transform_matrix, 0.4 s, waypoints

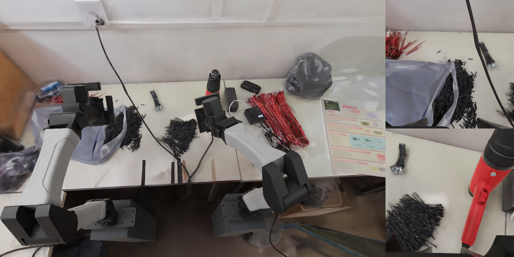R 345 -133 114, 69 18 -70, 27 -96 2, 45. L 331 270 215, 71 0 -70, 1 -100 2, 74. Camera -109 -43 877, 50 -3 -87, -6 -100 1
right matrix: 0.670 0.266 0.693 0.345 0.196 -0.964 0.180 -0.133 0.716 0.015 -0.698 0.114; gripper: 0.045
left matrix: 0.703 0.013 0.711 0.331 0.020 -1.000 -0.001 0.270 0.711 0.015 -0.703 0.215; gripper: 0.074

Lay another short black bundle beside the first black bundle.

right matrix: 0.731 -0.001 0.683 0.263 0.001 -1.000 -0.002 -0.273 0.683 0.002 -0.731 0.115; gripper: 0.044
left matrix: 0.704 0.013 0.710 0.331 0.021 -1.000 -0.002 0.270 0.710 0.016 -0.704 0.215
